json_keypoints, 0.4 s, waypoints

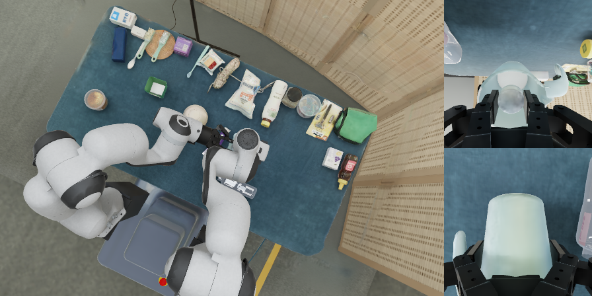R 493 -165 127, 0 -2 -100, -99 -17 1, 69. L 482 -110 150, 15 -88 -44, 99 17 -1, 28. Camera 341 -152 1405, 9 5 -99, 49 -87 0
{"right": {"points": [493.4, -162.4, 246.9, 536.6, -157.3, 126.5, 449.0, -172.0, 127.2]}, "left": {"points": [464.0, -3.9, 203.6, 505.8, -105.8, 150.3, 458.7, -114.0, 150.5]}}

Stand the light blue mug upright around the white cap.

{"right": {"points": [493.5, -162.3, 247.1, 517.0, -160.5, 126.9, 468.8, -168.6, 127.3]}, "left": {"points": [465.0, -6.5, 202.1, 495.6, -110.4, 149.0, 471.8, -114.7, 149.1]}}
